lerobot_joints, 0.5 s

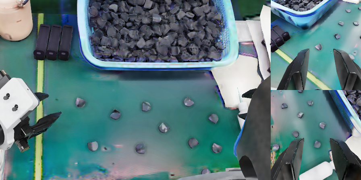R joints -3 -56 -10 -46 28 53 58, 191 -121 118, 23 67 -71, 94 -34 -2, 35. L joints 15 46 34 -14 -24 17 -74, 199 217 95, 49 -74 -47, -82 -57 4, 34. Camera -4 201 718, 34 -19 -92, -6 -98 18
{"right_j1.pos": -3.5, "right_j2.pos": -56.1, "right_j3.pos": -10.0, "right_j4.pos": -46.2, "right_j5.pos": 27.9, "right_j6.pos": 53.2, "right_j7.pos": 58.2, "right_grip.pos": 43, "left_j1.pos": 14.6, "left_j2.pos": 45.8, "left_j3.pos": 34.3, "left_j4.pos": -13.9, "left_j5.pos": -23.8, "left_j6.pos": 17.3, "left_j7.pos": -73.9, "left_grip.pos": 42}

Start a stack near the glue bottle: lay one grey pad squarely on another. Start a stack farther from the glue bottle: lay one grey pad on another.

{"right_j1.pos": -12.7, "right_j2.pos": -56.7, "right_j3.pos": 4.9, "right_j4.pos": -46.3, "right_j5.pos": 24.6, "right_j6.pos": 52.2, "right_j7.pos": 57.0, "right_grip.pos": 42, "left_j1.pos": 10.0, "left_j2.pos": 51.5, "left_j3.pos": 25.6, "left_j4.pos": -8.0, "left_j5.pos": -23.1, "left_j6.pos": 12.2, "left_j7.pos": -73.9, "left_grip.pos": 42}
